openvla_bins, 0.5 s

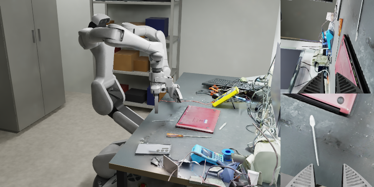R 98 96 1821, 1 94 34, -3 34 -94, 52. L 266 43 1984, 23 44 -87, -14 90 41, 21. Base. Camera 810, 0 -94 -34

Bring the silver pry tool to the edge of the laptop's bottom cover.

128 128 128 128 128 128 111 128 128 128 128 128 128 47 129 132 138
